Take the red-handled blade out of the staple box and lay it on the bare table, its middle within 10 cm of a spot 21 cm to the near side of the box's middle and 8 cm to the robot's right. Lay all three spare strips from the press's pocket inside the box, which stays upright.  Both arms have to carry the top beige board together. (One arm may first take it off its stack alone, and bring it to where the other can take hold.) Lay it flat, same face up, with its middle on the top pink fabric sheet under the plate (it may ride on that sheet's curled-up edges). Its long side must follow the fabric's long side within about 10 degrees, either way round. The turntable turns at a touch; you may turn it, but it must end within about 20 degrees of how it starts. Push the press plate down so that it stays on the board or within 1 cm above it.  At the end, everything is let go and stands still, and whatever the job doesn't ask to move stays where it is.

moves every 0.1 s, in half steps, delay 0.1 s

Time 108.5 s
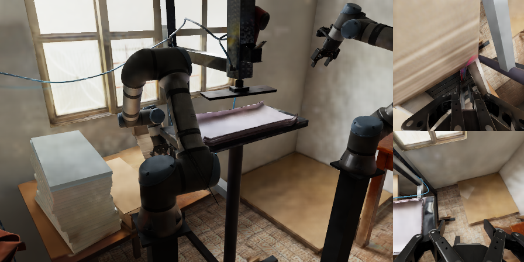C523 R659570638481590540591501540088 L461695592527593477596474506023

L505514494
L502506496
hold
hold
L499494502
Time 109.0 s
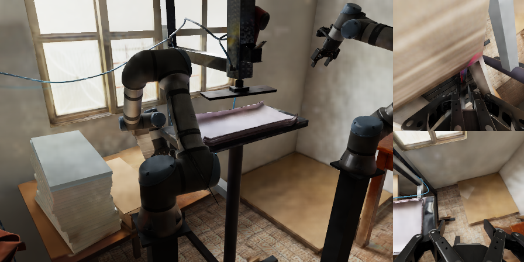C523 R659570638481590540591501540088 L462698590527593476596474505023

L499494502
L499494502
L499494502
L498494504
L498496504
hold
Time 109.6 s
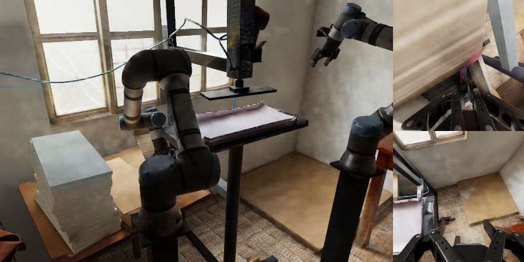C523 R659570638481590540591501540088 L462697590527593476596474505023

hold
hold
L500502500500500500477
L500502500500500500477
L500502500500500500477
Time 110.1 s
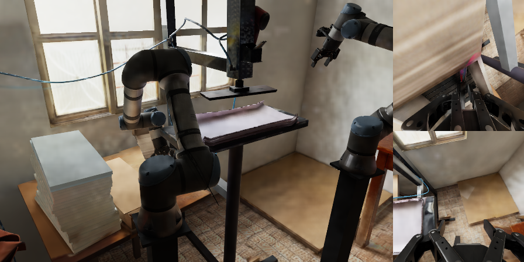C523 R659570638481590540591501540088 L462697591527593476596474505023

hold
L501502498500500500489
L501502498500500500489
L501502498500500500489
hold
L495460496
L489384486
L487344480
L489358481
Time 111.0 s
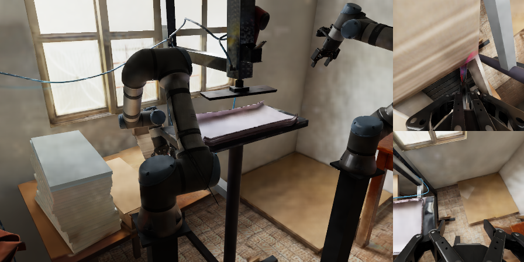C523 R659570638481590540591501540088 L461693590527593476596474505012

L492398485
L496440489
L499468493
L500484496
L499492497
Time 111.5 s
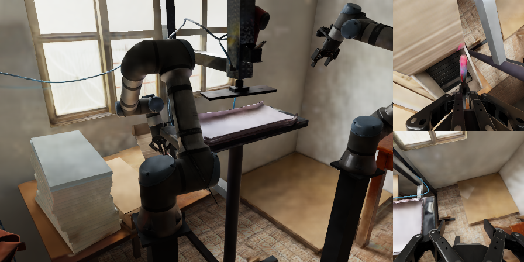C523 R659570638481590540591501540088 L460678588527593476596474505012

L499496497
hold
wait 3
L499500488499496497490
L499494453496486494490
L500486404493472488490
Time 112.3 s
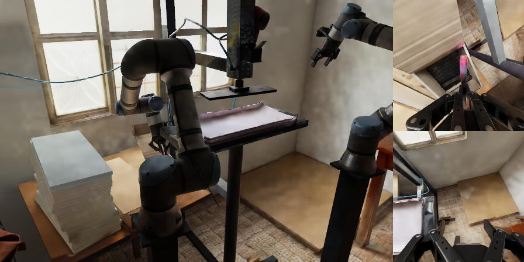C523 R659570638481590540591501540088 L460677587527593476596473506012

L506478351490456480490
L519472309486444473490
L537470287485436471490
L552470287484436470490
L561476311485440471490
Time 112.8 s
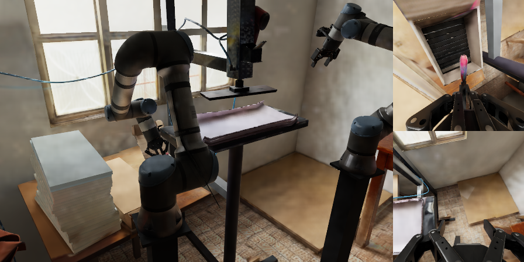C523 R659570638481590540591501540088 L461674565542588479589465528012

L556482354489452477490
L542488405492468485490
L527494444495480491490
L516496472498490495490
L508498488
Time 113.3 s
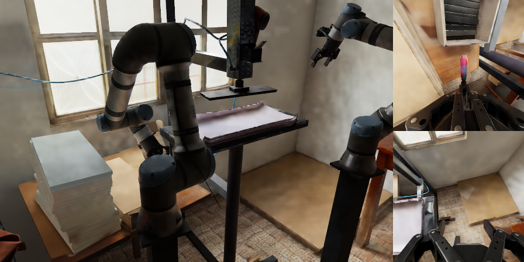C523 R659570638481590540591501540088 L468672545555582485576458549012

L504498495
hold
L505514504503504499490
L515552514509514500490
L535600524517528497490
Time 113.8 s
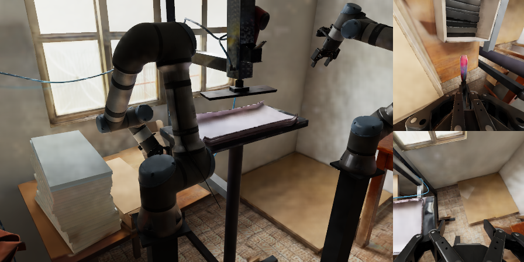C523 R659570638481590540591501540088 L469672544556581486575457550012

L558648528526542497490
L576678526531550495490
L582682518531552495490
L575652510527544495490
L555606502520532496490
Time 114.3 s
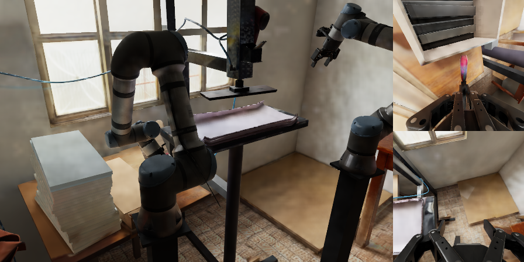C523 R659570638481590540591501540088 L477692547555582485582451529012

L536564500512520497490
L521536499507512499490
L509518500503506499490
L504510500
L502506501
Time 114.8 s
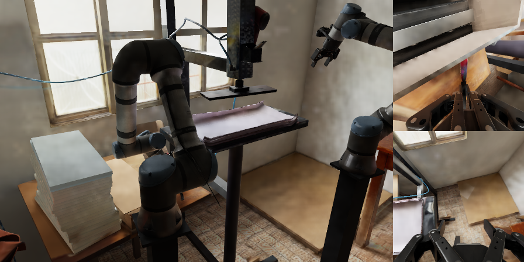C523 R659570638481590540591501540088 L482702547554583485584448516012

hold
hold
hold
L499500502500500500514
L500500500500500500513
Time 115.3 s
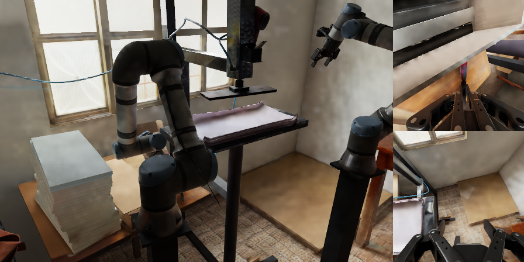C523 R659570638481590540591501540088 L482703548554582485584448516012

L500498500500500500513
L501498498500500500513
L501498498500500500506
hold
hold
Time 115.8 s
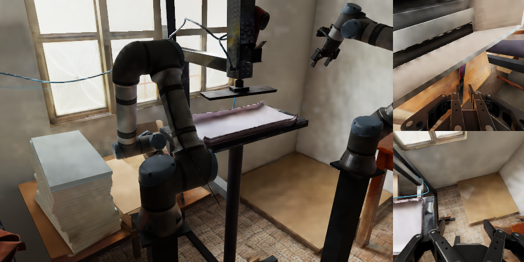C523 R659570638481590540591501540088 L482703548554582485584448516025

L482480514503496504500
L434430548509484509500
L372360585521470517500
L312284609530456526500
L336308591525462521500
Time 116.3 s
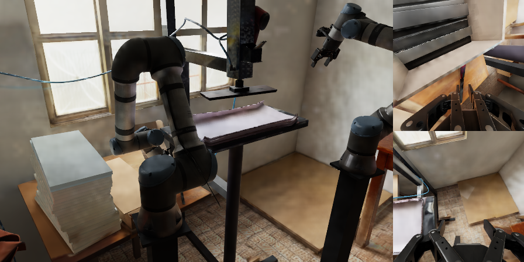C523 R659570638481590540591501540088 L476696552552585490585450518025

L319272579528456525500
L371330551521468517500
L369318536522466519500
L393342524519472516500
L420382514514480513500
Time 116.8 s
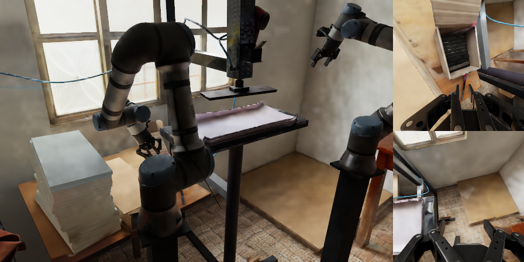C523 R659570638481590540591501540088 L452666563542590511585456529025

L447422508509486509500
L471456504505492504500
L486478502
L492490503
L495494502
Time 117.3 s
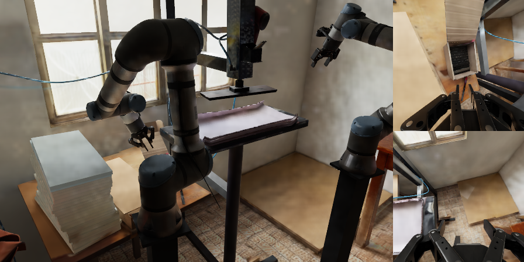C523 R659570638481590540591501540088 L445654565537591518585459533025

L496498503
hold
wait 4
L501490507505504503500
L507454530519512511500
L520398565541524525500
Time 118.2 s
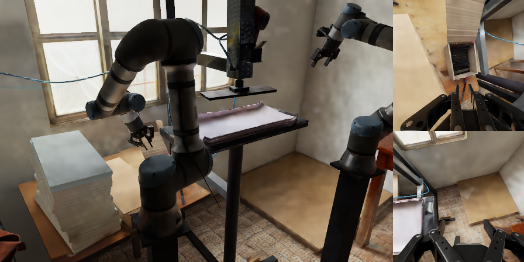C523 R659570638481590540591501540088 L444653565537591519585459533025

L540322600567540541500
L573240624592556558500
L567276599578548549500
L605214595594560559500
L587282563569546545500
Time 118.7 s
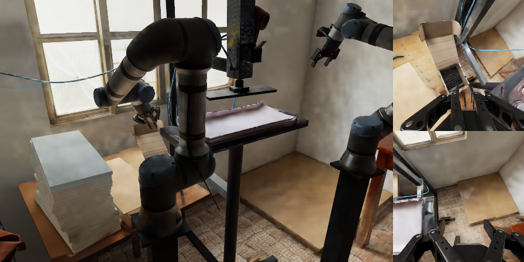C523 R659570638481590540591501540088 L450628579524587543596471503025

L634212550590558557500
L609274528569544545500
L660200504591558560500
L631266492571544546500
L685200454591558560500
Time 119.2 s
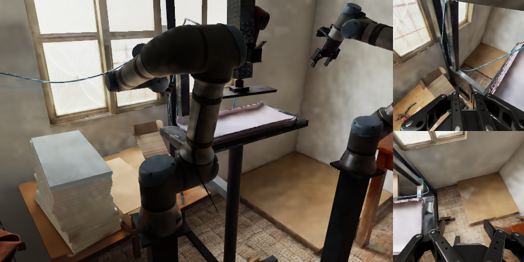C523 R659570638481590540591501540088 L466589587519568571596503471025

L647270454570544548500
L611330459551532536500
L652286416568540547500
L619334429554532535500
L672272375577544551500
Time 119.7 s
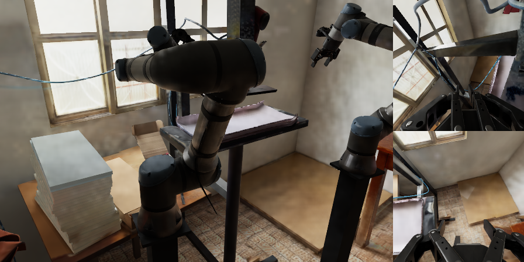C523 R659570638481590540591501540088 L488555581523544587583538459025

L637322393562534541500
L668294346576540550500
L628348378559530538500
L644338345567532541500
L637352337565530540500
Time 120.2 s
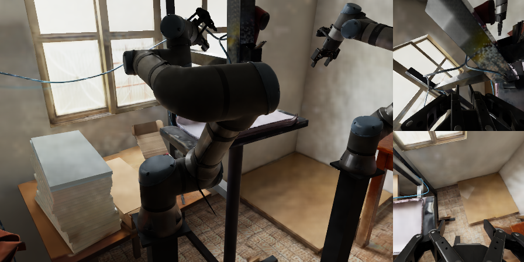C523 R659570638481590540591501540088 L510526564533519592562569464025

L606388369550524531500
L585414390541518525500
L553448428525512517500
L533470456515508510500
L517484475508504506500
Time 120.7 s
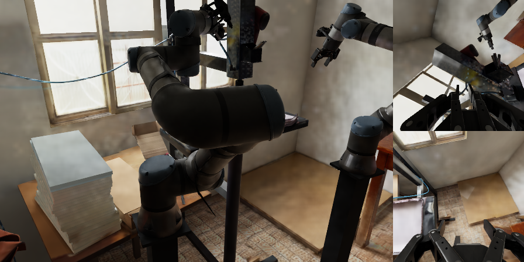C523 R659570638481590540591501540088 L525510546542502591547585477025

L509492486
L504496491
L503498495
L502498496
hold
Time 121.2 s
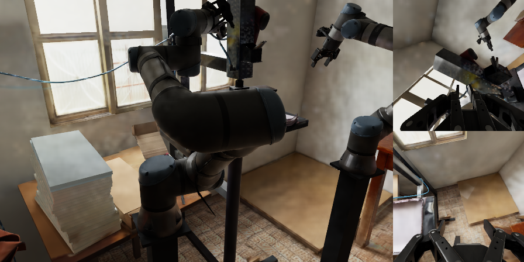C523 R659570638481590540591501540088 L526509543543500590545587478025

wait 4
L505506504499502497500
L523518513496508494500
L550540524495514488500
L584566532491522482500
L622588533488528479500
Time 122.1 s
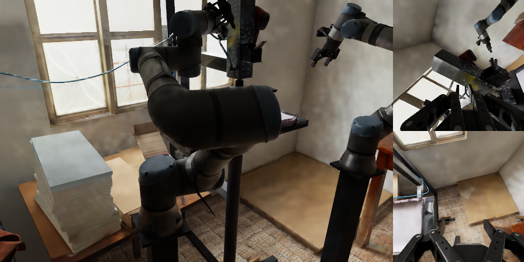C523 R659570638481590540591501540088 L529510544546500589546586476025

L653606523485532477500
L669616509485534477500
L665612494484530479500
L636592486488524483500
L594564486492516489500
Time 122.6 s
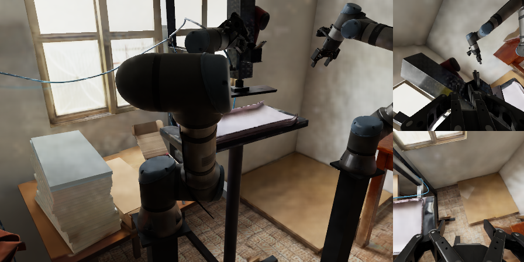C523 R659570638481590540591501540088 L550524548559500581550578463025

L557540488495510493500
L529522492497506496500
L513512495
L505508498
L503506499
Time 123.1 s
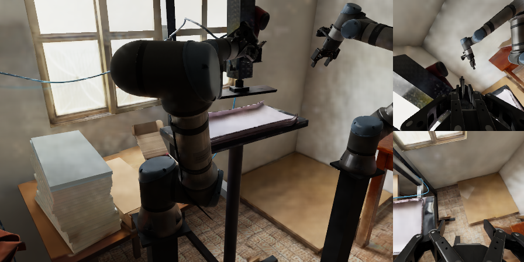C523 R659570638481590540591501540088 L559530546564500577551575458025

L502504501
hold
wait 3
L513496520
L542494556
L557494575
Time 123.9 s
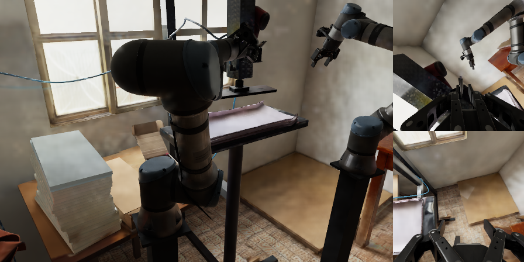C523 R659570638481590540591501540088 L560531547564500577551575458025

L553494566
L540496546
L523496527
L512496512
L506496505
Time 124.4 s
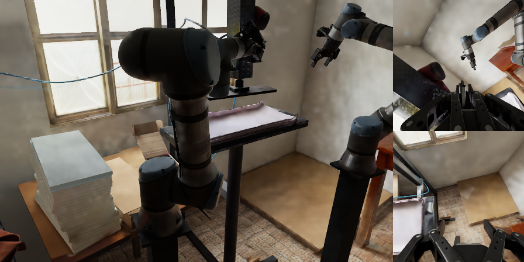C523 R659570638481590540591501540088 L566531555564500577551575458025

L503498504
hold
hold
L500498500500500500476
L498500499500500500476
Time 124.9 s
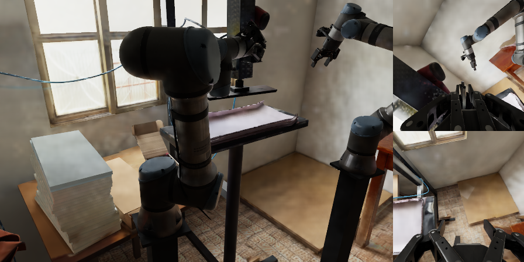C523 R659570638481590540591501540088 L567531555564500577551575458025

L498500499500500500476
hold
L498500499500500500489
L500502500499500502494
L500502500499500502494
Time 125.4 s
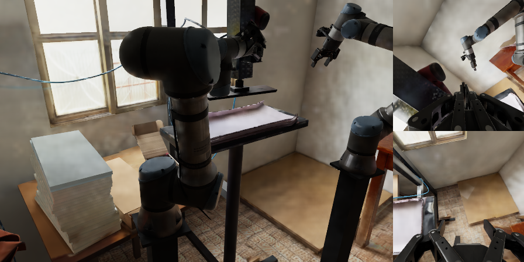C523 R659570638481590540591501540088 L567530555564500577551575458007

L519482489500500500494
L557440461
L593396427
L602382414
L581402426
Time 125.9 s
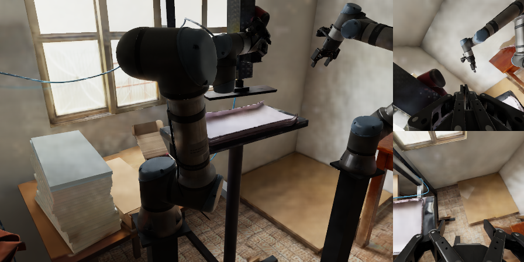C523 R659570638481590540591501540088 L572525552564500577551575458007

L552434448
L528462469
L515480483
L508488493
L504492495
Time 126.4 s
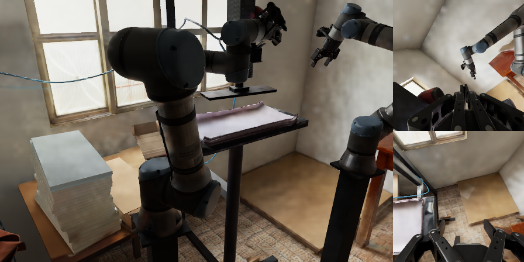C523 R659570638481590540591501540088 L580516544564500577551575458007

L504494497
hold
hold
hold
L499504502
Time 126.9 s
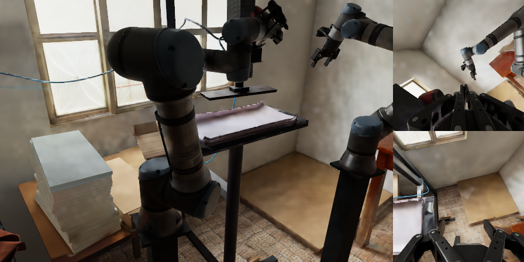C523 R659570638481590540591501540088 L581515544564499577551575458007

hold
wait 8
L472494502504494502494
L400484505510482507494
L310480501522464515494
L233484486531446524494
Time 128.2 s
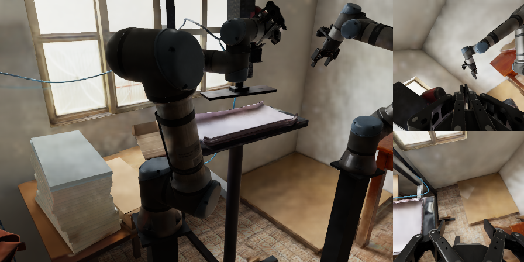C523 R659570638481590540591501540088 L576514544562499579551576461007

L271488482528454520494
L261502462530448526494
L282516450527448527494
L318522449524454525494
L373520460516466517494
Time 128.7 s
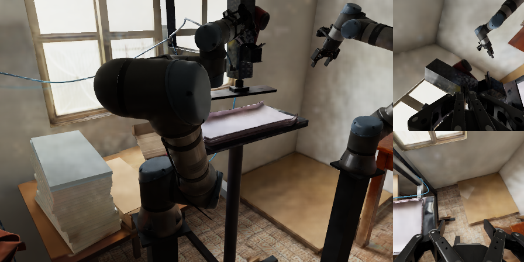C523 R659570638481590540591501540088 L540513541540492591549586486007

L424514474510478512494
L460508485505488507494
L481504493503494504494
L490502497
L496502500
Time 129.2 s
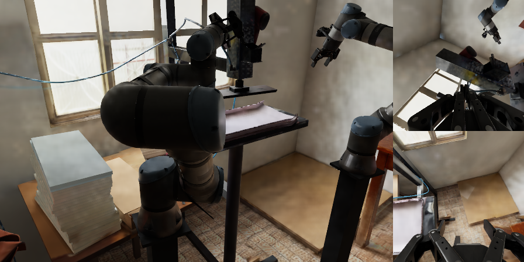C523 R659570638481590540591501540088 L528515537530489595544590497007

hold
hold
L498506513495500497494
L489526550484496492494
L472558604464490483494
L446600665443482470494
